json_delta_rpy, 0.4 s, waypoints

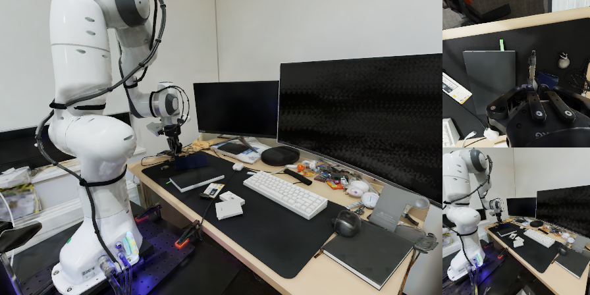R 439 213 101, 3 3 -100, 36 93 4, 10. Camera -225 -551 489, 76 56 -33, 58 -81 -4

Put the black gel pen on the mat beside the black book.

{"arm": {"position": {"x": -15.6, "y": 27.1, "z": -59.6}, "rotation": {"roll": -1.5, "pitch": 1.7, "yaw": -6.3}, "grip": 0.00}}
